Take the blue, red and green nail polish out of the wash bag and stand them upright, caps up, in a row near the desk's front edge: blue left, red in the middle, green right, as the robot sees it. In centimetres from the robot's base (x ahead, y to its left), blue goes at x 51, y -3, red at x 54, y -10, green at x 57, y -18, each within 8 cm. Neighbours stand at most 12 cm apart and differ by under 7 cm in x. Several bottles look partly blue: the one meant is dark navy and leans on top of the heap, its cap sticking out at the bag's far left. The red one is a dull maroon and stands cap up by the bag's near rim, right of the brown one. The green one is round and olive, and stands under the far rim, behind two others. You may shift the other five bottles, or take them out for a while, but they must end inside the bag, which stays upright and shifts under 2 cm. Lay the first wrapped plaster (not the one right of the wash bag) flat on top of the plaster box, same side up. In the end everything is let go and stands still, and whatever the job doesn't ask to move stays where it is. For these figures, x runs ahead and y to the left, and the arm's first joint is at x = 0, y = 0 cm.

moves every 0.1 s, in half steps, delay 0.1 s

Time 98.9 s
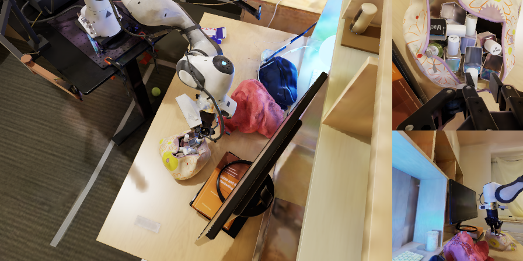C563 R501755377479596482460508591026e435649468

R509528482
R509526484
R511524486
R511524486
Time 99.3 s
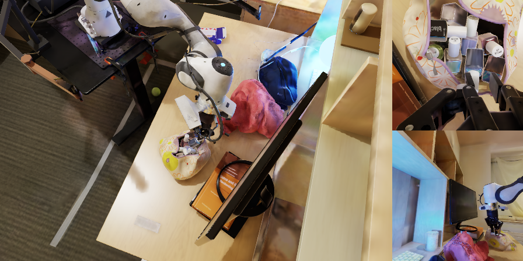C563 R500756376479596482460508591026e435650468

R511524486
R511524486
R510520487
R509516492
R508506493
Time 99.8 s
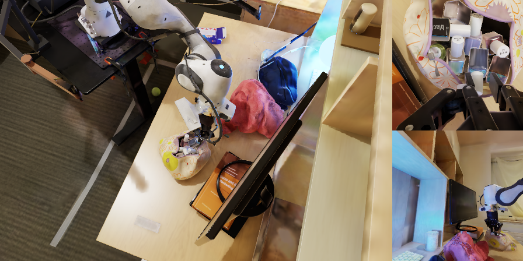C563 R501759375481596481459510591027e435651467

R504498495
R504498498
R503498500
hold
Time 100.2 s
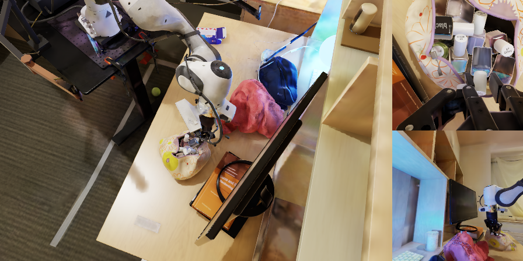C563 R502759374481596481459510591027e436652467

hold
hold
hold
hold
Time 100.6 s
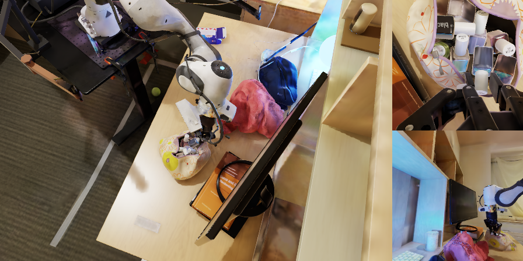C563 R502759374481596480459511590027e436652467

hold
hold
hold
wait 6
R497498500500502500483
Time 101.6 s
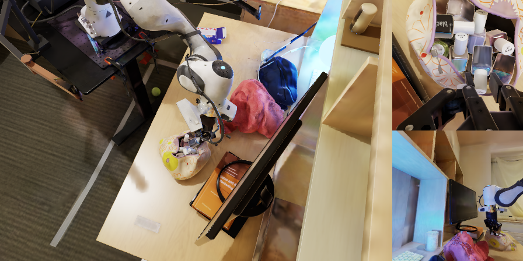C563 R502759374481596480459510590027e436652467

R498498499500502500483
R498498499500502500486
R500498500500500500492
R498498499500500500492
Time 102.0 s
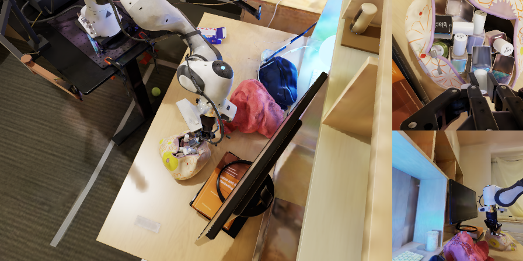C563 R502759374480596481459510591017e436652467

R500498497500500500492
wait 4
R503490500
R507482500
R510474503
R515466504
R517462508
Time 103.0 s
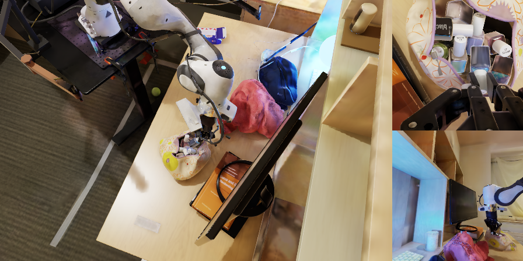C563 R502758374480596481460510591017e436652467

R518458509
R515440516
R511424526
R503418547504498495490
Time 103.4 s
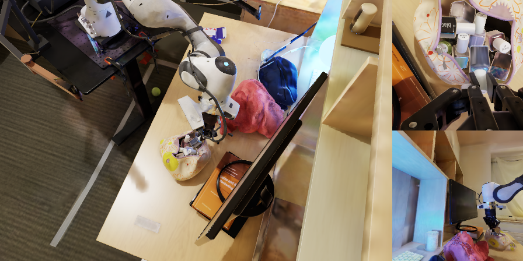C563 R504753373480596480460511591017e436651468

R492416564506498489490
R476440589512496481490
R460464607515496474490
R450482607514494471490
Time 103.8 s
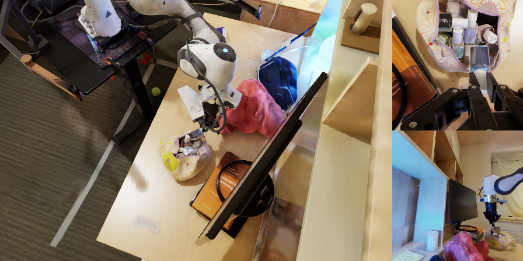C563 R505743379486597482461511592016e433642471

R441492613514494468490
R439494622515494466490
R443494620514494468490
R444494623511494468490
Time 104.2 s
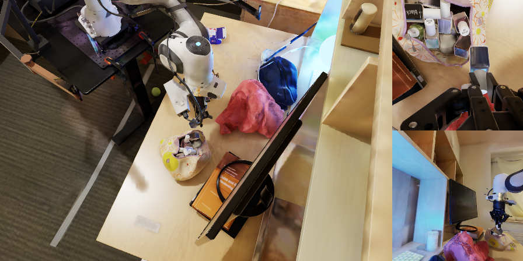C563 R500743390502600491463509592016e423630474

R444496625509496467490
R447498618508496469490
R443506617508496469490
R441512613509496467490
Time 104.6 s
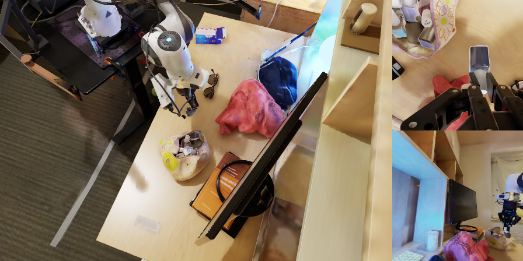C563 R496744403520598499464508593016e413621478

R445514601507496470490
R443522597506496472490
R446530597507496470490
R452530589505496474490
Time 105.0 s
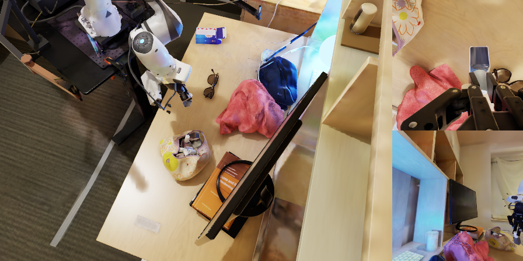C563 R491747415537593507466507594016e403617480

R449536589506496472490
R454542588507496470490
R459542582506496472490
R466544572505498474490
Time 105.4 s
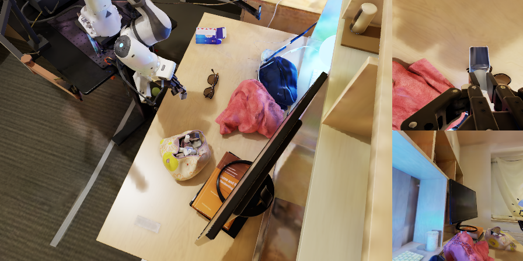C563 R485751427551585512466507594016e392618477

R476542562505498476490
R484538555503498480490
R490530547502498484490
R495526536500498490490
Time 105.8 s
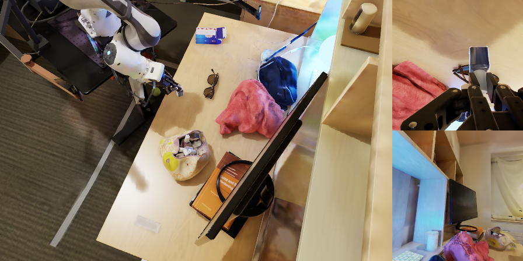C563 R481758433560578516467506594016e380625471

R499522529496498495490
R498520523494496498490
R496520522494496501490
R492522521494496501490
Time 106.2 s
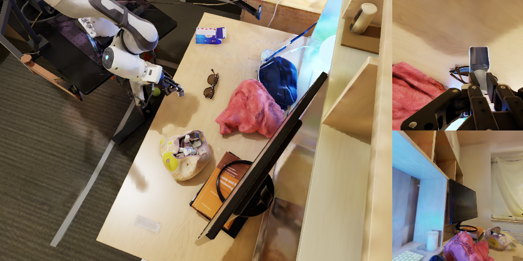C563 R481761435563575517468506595016e376630467

R490526520495496504490
R488528519495496504490
R491522518495496504490
R492516517494496505490
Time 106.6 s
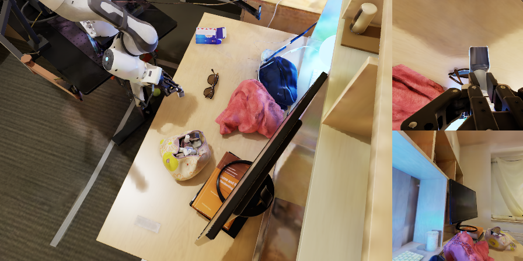C563 R481763435564575517468506595016e375632466

R495512516492494504490
R494510515492494504490
R494510515494494505490
R494510515494494505490
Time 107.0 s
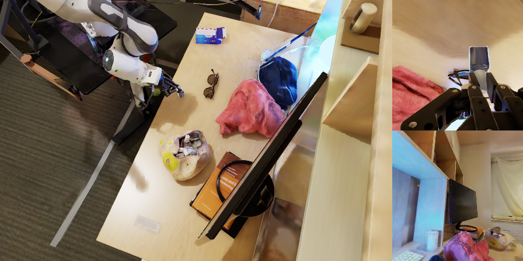C563 R481764436564575517468506595016e375633465

R492508517494496505490
R492506514495496504490
R493502510
R495500504
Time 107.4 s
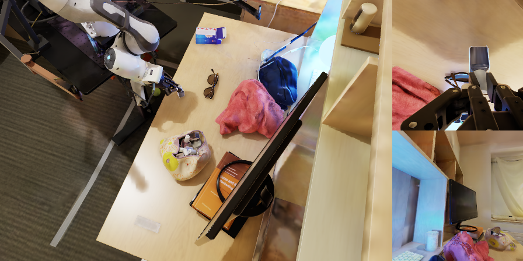C563 R481765437563576516466508594016e375633465

R496496499
R497496498
R496496499
R496496499
R496496499
R496498499
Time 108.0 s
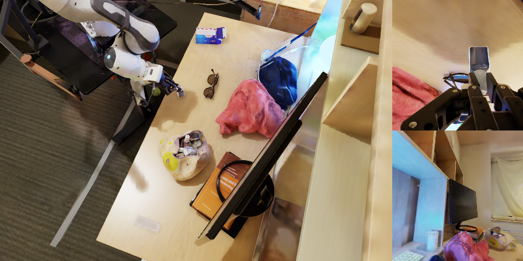C563 R481765438562577516466509594016e375633465

hold
hold
hold
hold
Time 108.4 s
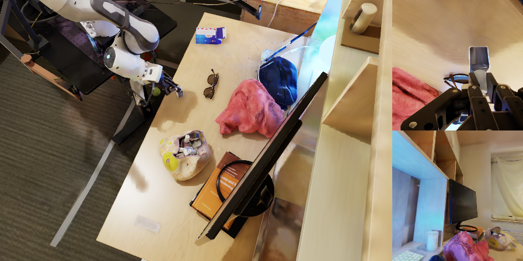C563 R480765437562577515466509594016e375632466

hold
R503498502
R503498502
R502504501503500500490
R502508501504500501490
R502512501506500502490
R501516498
R502518497
R504520495
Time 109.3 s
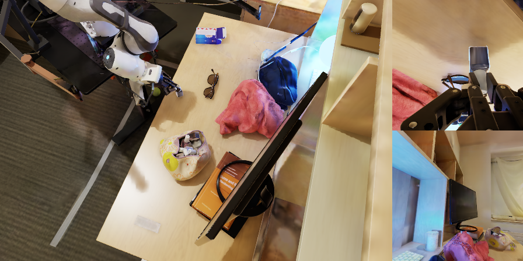C563 R479766438562577516466507594016e375632466

R508520496
R511522496
R512524494
R512524494
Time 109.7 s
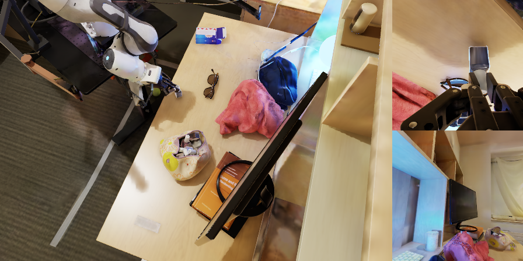C563 R478767438561577517466507594016e375632465

R513526492
R516526489
R516526489
R517524488
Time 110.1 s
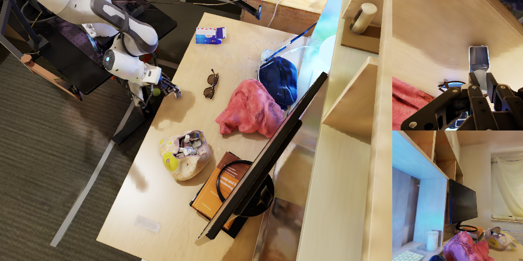C563 R478769439561577518465506594016e376633465

R517520488
R517518488
R516516489
R516516489
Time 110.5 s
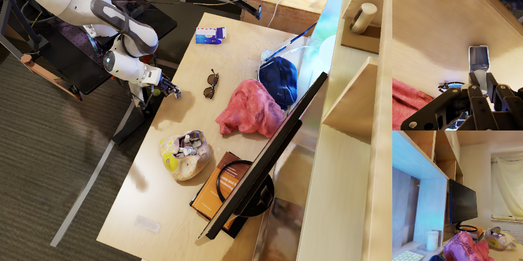C563 R478769439561577518465506594016e376634464

R514516491
R500500500500500500490
R500500500
hold
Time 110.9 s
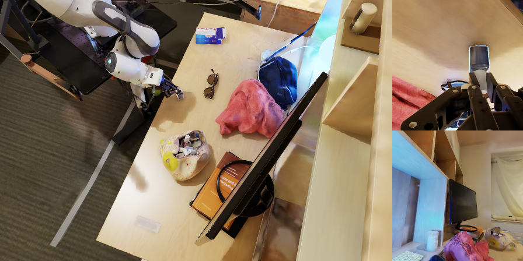C563 R480769438562577518465506593016e376635463

hold
R497500500500500500522
R497500500500500500522
R497500500500500500521
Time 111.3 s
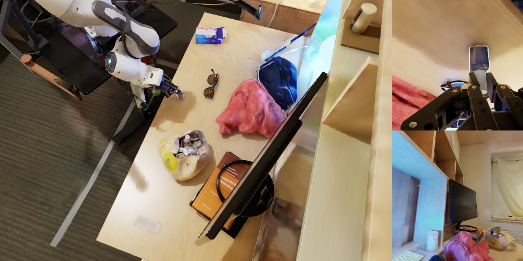C563 R480769438562577518465507593021e376635463

R499498502500500500512
hold
hold
hold
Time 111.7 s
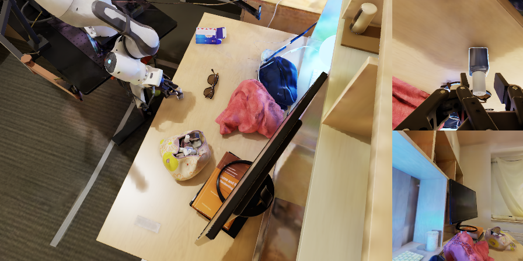C563 R479770438561577518465507593038e376635464

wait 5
R496470499
R489444494
R487434480504514505500
R484436471506526512500
R487446460510538517500
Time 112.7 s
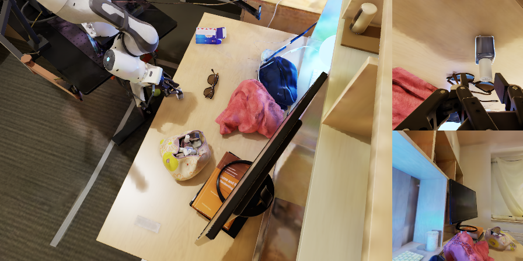C563 R481764435563576515468507595038e375632466

R493452455512544521500
R498458449510548523500
R504460441509550524500
R507462433506550525500
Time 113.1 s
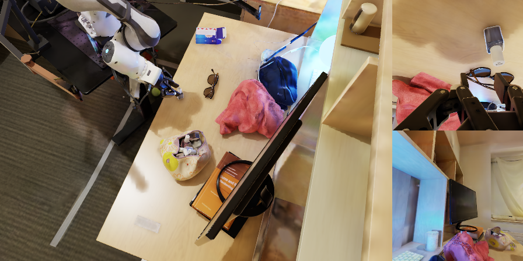C563 R480758429560580508488499599038e381625471

R508464426506552525500
R509464422505552524489
R508464419506554522489
R511464418507554520492
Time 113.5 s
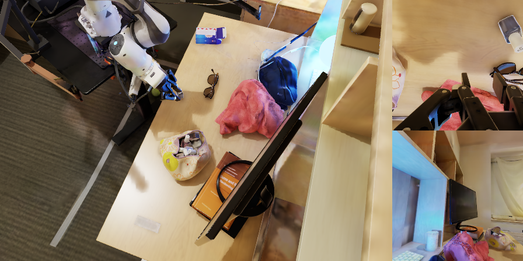C563 R482755420550586498513494599031e394619477

R511466418507552520500
R513472420508550519500
R514476421510550517500
R514480421510552517500
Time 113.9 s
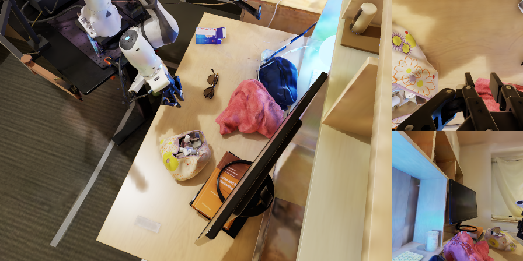C563 R483751409539591489539494592027e407616482

R513484420510552517500
R515488419511552518500
R517492418512550517500
R520496413512550517500
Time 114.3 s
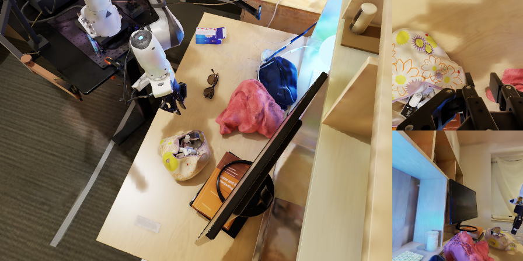C563 R485749399528595485562494578027e416618484

R521502411510550517500
R517506430508536513500
R518508436506532512500
R516508442506530512500
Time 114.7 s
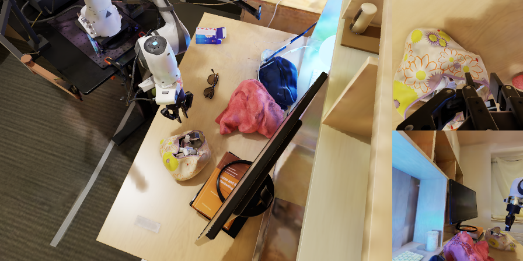C563 R486748389517597484578496562027e423622483

R513504442506530512500
R514502451504524511500
R514508461504518508500
R511512468504512508500
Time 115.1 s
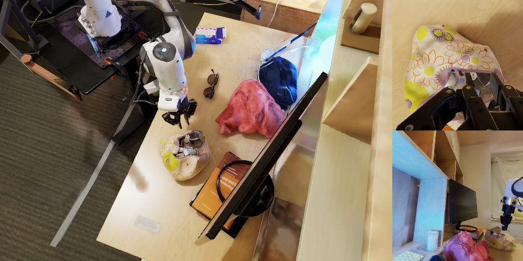C563 R487748383511598485586498551027e427626481

R509516472502510507500
R508516473502510507500
R509516474502510507500
R511516476502508507500
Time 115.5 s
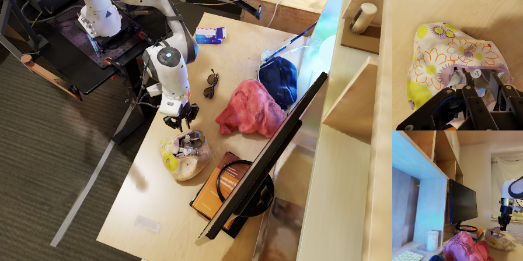C563 R488750381508599485588499547027e429629479

R510512480502506504500
R508508483
R505502486
R506500489
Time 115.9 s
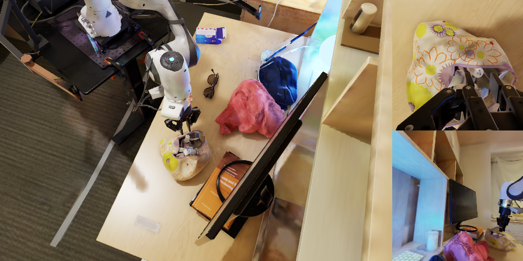C563 R489752379507599485590500544027e431631478

R504498491
R505498494
R505500496
R504502498
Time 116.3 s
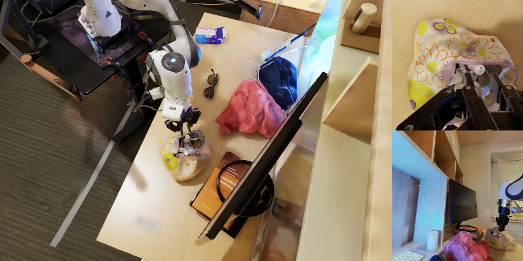C563 R489752378506599486590501544027e431632478

hold
hold
hold
hold
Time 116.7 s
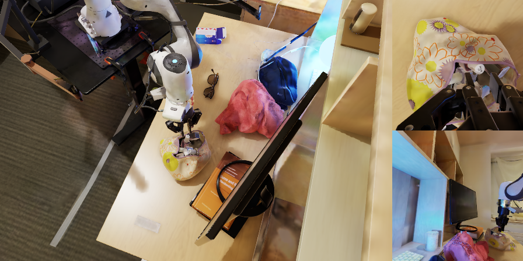C563 R489752377505599486590501544027e432633477

hold
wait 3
R504512501500502500500
R508524499500506500500
R508524499
